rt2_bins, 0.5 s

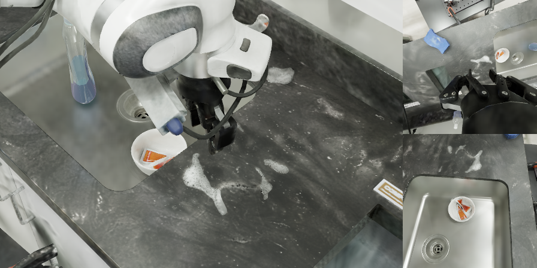R 407 -91 213, 9 2 -100, 37 93 5, 56. Camera -74 -492 924, 50 43 -75, 65 -76 0

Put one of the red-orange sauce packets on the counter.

0 150 168 95 127 133 114 151
